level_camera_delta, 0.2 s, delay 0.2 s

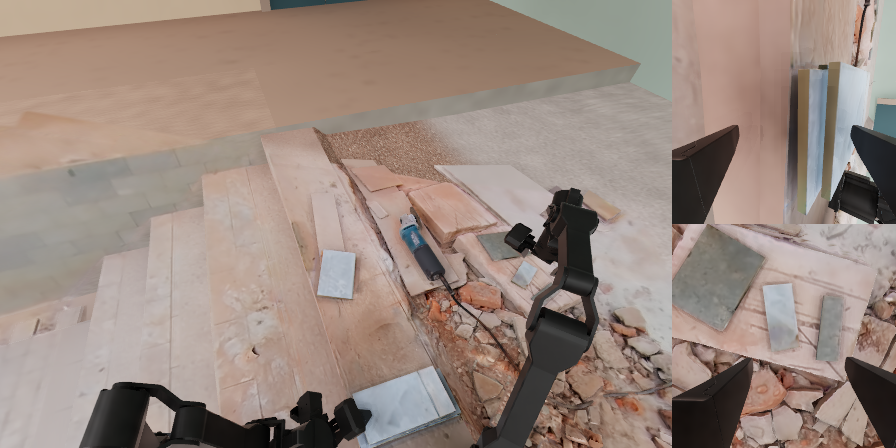R 521 716 526, 25 94 23, 66 1 -75, 69. L 31 817 182, 73 56 38, 54 -82 17, 86. Camera 828, -1 73 69, 100 1 0

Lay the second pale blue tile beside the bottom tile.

R500500500500500500501 L503506501500501499500
